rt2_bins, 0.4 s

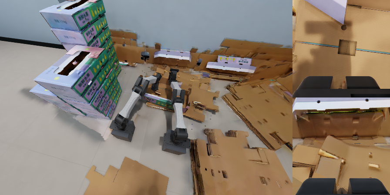R 740 -122 133, 94 5 -33, 4 -100 -2, 0. L 515 42 72, 34 0 -94, 1 -100 0, 0. Camera -177 -25 959, 55 13 -83, 24 -97 0

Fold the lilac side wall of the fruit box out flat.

0 130 128 132 128 125 128 255 94 131 130 128 170 126 255
